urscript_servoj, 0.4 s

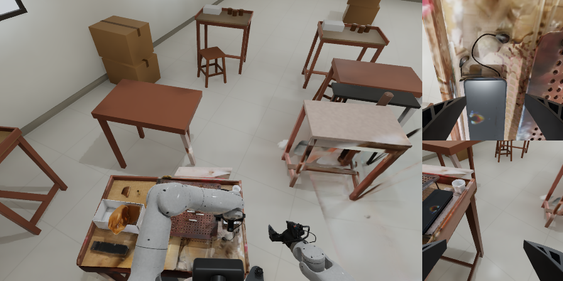R joints -6 21 -30 -133 73 8 -12, 359 -304 157, 78 23 -58, 26 -96 -3, 89. L joints 159 95 -137 -88 -12 -5 -47, 401 -63 102, 17 0 -99, -2 100 -1, 81. Camera -64 22 1205, 68 2 -74, 4 -100 2
servoj([-0.1119, 0.3697, -0.5284, -2.3248, 1.2742, 0.1396, -0.2012]) # right
rq_move(2) # right
servoj([2.7668, 1.6572, -2.3967, -1.5354, -0.2133, -0.0832, -0.8290]) # left
rq_move(26) # left

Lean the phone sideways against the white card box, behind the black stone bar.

servoj([2.7540, 1.7118, -2.3674, -1.4949, -0.2445, -0.1181, -0.8019]) # left
rq_move(24) # left
